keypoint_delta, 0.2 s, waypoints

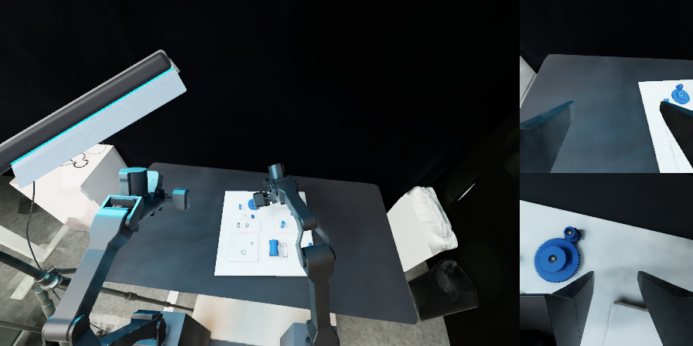R 68 798 549, -11 89 44, 97 0 24, 43. L -290 574 419, 5 63 78, 100 0 -6, 86. Camera 861, 1 75 66, 100 -1 0

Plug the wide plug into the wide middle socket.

R514498499499500502508500501 L500500500504500500495500500
